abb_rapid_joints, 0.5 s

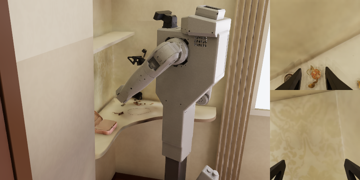R joints 11 -13 5 130 -25 -12 -4, 537 -172 420, 94 21 26, 27 -94 -20, 90. L joints 43 6 -76 -63 13 19 36, 533 -286 32, 2 -72 -69, -99 8 -11, 36. Camera -704 1462 891, 56 -76 -34, -81 -59 0
T_ROB_R: MoveAbsJ [10.8,-13.4,4.9,130.4,-25.1,-12.0,-3.8], vmax, fine, tool0;
T_ROB_R: g_MoveTo 89.9;
T_ROB_L: MoveAbsJ [43.4,5.6,-75.6,-63.1,12.9,18.6,36.5], vmax, fine, tool0;
T_ROB_L: g_MoveTo 35.8;

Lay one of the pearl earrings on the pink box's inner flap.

T_ROB_R: g_MoveTo 89.4;
T_ROB_L: MoveAbsJ [43.0,5.2,-75.7,-61.8,12.8,17.2,36.2], vmax, fine, tool0;
T_ROB_L: g_MoveTo 37.1;
